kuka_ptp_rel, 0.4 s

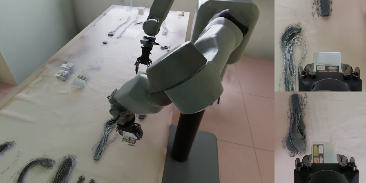R joints 44 38 -120 116 63 -23 -9, 341 -149 82, 7 33 -94, 98 -18 1, 70. L joints 123 18 -47 -113 -21 16 35, 275 329 76, -2 -21 -98, -100 6 1, 76. Camera 120 831 824, 18 -73 -66, -97 -26 1

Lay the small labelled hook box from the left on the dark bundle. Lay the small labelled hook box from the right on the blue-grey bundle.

R: PTP_REL {A1 -3.66, A2 5.65, A3 4.62, A4 1.95, A5 5.19, A6 -3.22, A7 5.86}
R: GRIP(53.8)
L: PTP_REL {A1 2.69, A2 4.22, A3 -3.67, A4 4.23, A5 -4.46, A6 -1.33, A7 0.41}
L: GRIP(60.4)
